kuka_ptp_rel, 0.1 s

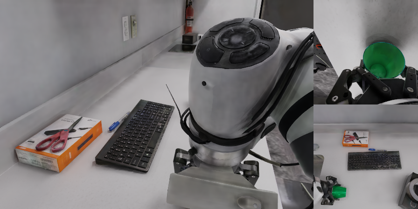R joints -49 -15 56 -156 -24 143 116, 389 -40 37, 0 -43 -90, 100 0 0, 72. Camera 400 334 380, 24 -87 -42, -96 -27 0

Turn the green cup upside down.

PTP_REL {A1 0.00, A2 0.01, A3 0.00, A4 0.00, A5 0.02, A6 0.00, A7 -0.06}
GRIP(36.2)
